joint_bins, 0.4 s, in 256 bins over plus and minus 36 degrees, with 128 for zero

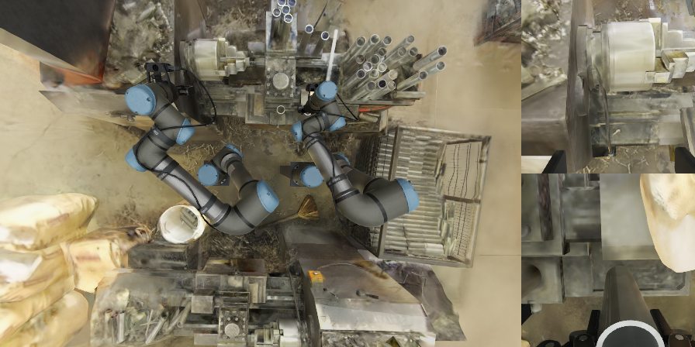R joints -65 -73 -130 -67 91 25, 356 -255 1070, 0 0 -100, 0 -100 0, 45. L joints -46 -54 -110 -85 72 41, 377 339 1341, 48 0 -88, -1 -100 0, 88. Camera 71 12 2145, -6 -1 -100, 1 -100 1

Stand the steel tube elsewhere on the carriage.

128 127 128 129 128 128 13 128 128 128 128 128 128 255
